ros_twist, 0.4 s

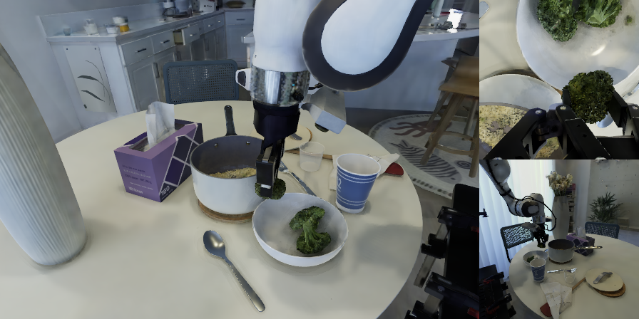R 507 130 127, 5 2 -100, -30 95 1, 43. Camera 302 503 435, 50 -70 -51, -82 -57 -3

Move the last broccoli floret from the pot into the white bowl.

twist: {linear: {x: -0.029, y: 0.006, z: -0.089}, angular: {x: -0.02, y: 0.09, z: -0.50}}
gripper: {position: 0.004}
